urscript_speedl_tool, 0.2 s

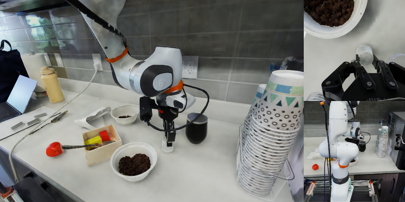R 48 382 466, 0 100 1, -8 -1 100, 33. Camera 425, -2 41 91, 100 4 0

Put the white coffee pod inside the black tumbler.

speedl(in_tool([-0.017, 0.007, -0.146, 0.02, 0.00, -0.05]), a=5)
rq_move(254)
